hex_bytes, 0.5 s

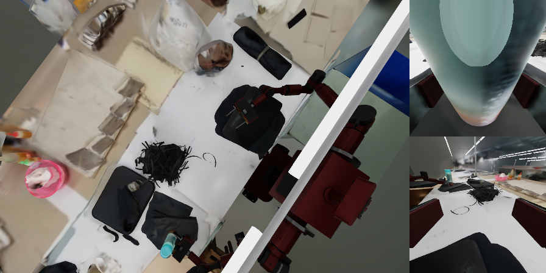R 182 1055 145, -78 18 -60, -61 0 79, 92. L -238 1220 -684, -80 19 57, 57 -1 82, 70. Camera 1290, 0 100 4, 100 0 0

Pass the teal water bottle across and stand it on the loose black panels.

80080080080080080000078F7EF81B8068007FAACC
